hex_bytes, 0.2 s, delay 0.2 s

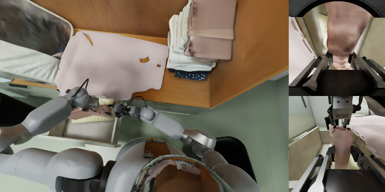R -262 978 219, -96 23 16, 17 0 99, 44. L -381 989 236, -18 98 4, -14 2 -99, 35. Camera 1280, 0 95 30, 100 0 0

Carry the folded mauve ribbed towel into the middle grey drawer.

7F67F48038157FF7FC4C38008058017FF7F7803B0E
